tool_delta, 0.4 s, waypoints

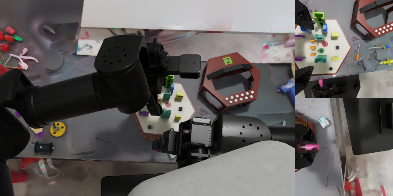R 38 799 94, -32 95 2, -94 -32 11, 13. L 45 711 231, 27 96 -10, -14 -7 -99, 81. Camera 914, 0 95 31, 100 0 0

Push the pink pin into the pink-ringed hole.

R498501500500500500487 L500500500500500500501
